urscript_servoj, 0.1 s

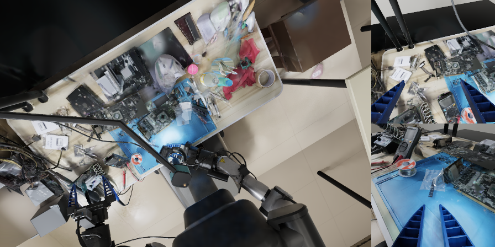R joints 24 -10 32 -88 72 -20 -36, 207 38 20, 61 69 -40, 75 -66 0, 25. L joints 16 15 34 -141 -125 -77 -64, 342 314 262, 78 -23 -59, -27 -96 2, 102. Camera 582 -104 1003, -30 0 -95, -49 -86 15
servoj([0.4228, -0.1792, 0.5541, -1.5391, 1.2644, -0.3506, -0.6357]) # right
rq_move(193) # right
servoj([0.2755, 0.2653, 0.5999, -2.4640, -2.1731, -1.3451, -1.1230]) # left
rq_move(0) # left

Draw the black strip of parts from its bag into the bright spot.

servoj([0.4112, -0.1807, 0.5842, -1.5287, 1.2095, -0.3141, -0.6743]) # right
rq_move(195) # right
